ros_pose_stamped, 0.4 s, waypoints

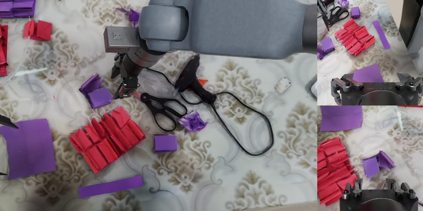R 468 88 56, -1 41 -91, 100 4 1, 53. L 315 309 126, -11 -49 -86, -98 22 0, 99. Camera 107 19 925, 33 -4 -94, -11 -99 0
right_pose: {position: {x: 0.4679, y: 0.0882, z: 0.0557}, orientation: {x: -0.677, y: -0.706, z: -0.146, w: 0.147}}
right_gripper: {position: 0.0534}
left_pose: {position: {x: 0.3154, y: 0.3093, z: 0.1264}, orientation: {x: 0.604, y: -0.754, z: 0.161, w: 0.204}}
left_gripper: {position: 0.0995}

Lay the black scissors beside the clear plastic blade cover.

right_pose: {position: {x: 0.4390, y: 0.0245, z: 0.0632}, orientation: {x: -0.830, y: -0.526, z: -0.157, w: 0.099}}
right_gripper: {position: 0.0536}
left_pose: {position: {x: 0.3154, y: 0.3093, z: 0.1264}, orientation: {x: 0.603, y: -0.754, z: 0.162, w: 0.204}}
left_gripper: {position: 0.0999}
